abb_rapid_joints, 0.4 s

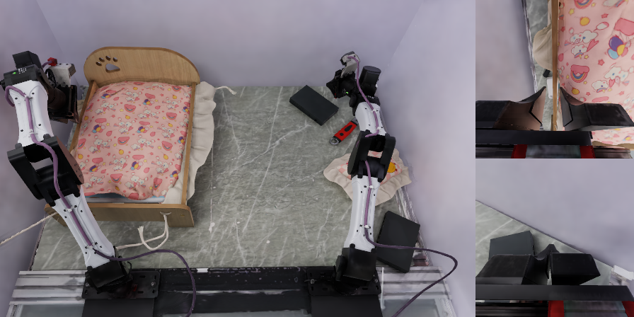R joints -13 166 147 -3 -38 -16, 715 -375 55, 85 43 -30, 45 -89 2, 0. L joints 25 126 126 -65 11 23, 457 490 167, 46 -2 -89, -2 -100 1, 31. Camera -173 19 969, 52 -3 -86, -2 -100 3
T_ROB_R: MoveAbsJ [-13.3,166.4,146.5,-3.3,-37.9,-15.5], vmax, fine, tool0;
T_ROB_R: g_MoveTo 0.0;
T_ROB_L: MoveAbsJ [24.8,126.3,125.8,-65.2,11.5,22.9], vmax, fine, tool0;
T_ROB_L: g_MoveTo 31.2;

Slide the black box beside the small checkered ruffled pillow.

T_ROB_R: MoveAbsJ [-13.4,169.4,148.2,-5.3,-36.7,-15.7], vmax, fine, tool0;
T_ROB_L: g_MoveTo 30.6;
